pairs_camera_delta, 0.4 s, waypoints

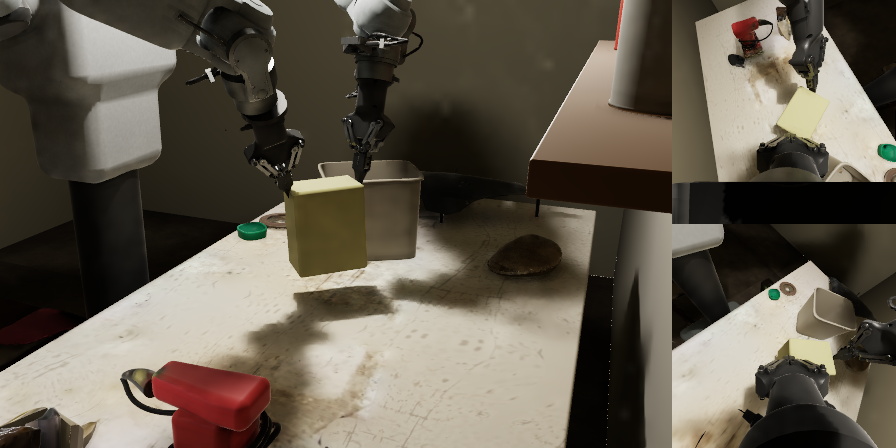R -80 -49 1084, 15 67 73, 91 -39 17, 0. L 39 -68 1117, -15 99 6, -74 -15 66, 0. Camera 505, 0 -94 -33

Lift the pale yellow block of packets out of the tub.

R: position x=+2 y=+51 z=+7 rotation rx=+0.4 ry=+0.7 rz=-0.5 | L: position x=-13 y=+55 z=+8 rotation rx=+0.3 ry=+0.3 rz=+1.2
